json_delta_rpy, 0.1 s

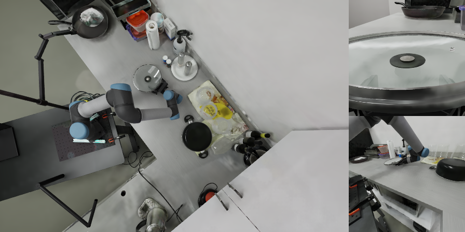R 620 46 19, -26 93 -27, 96 27 0, 85. Camera 490 -398 1473, 7 7 -100, 79 -61 1

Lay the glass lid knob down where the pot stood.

{"arm": {"position": {"x": 4.0, "y": -13.3, "z": 5.5}}}
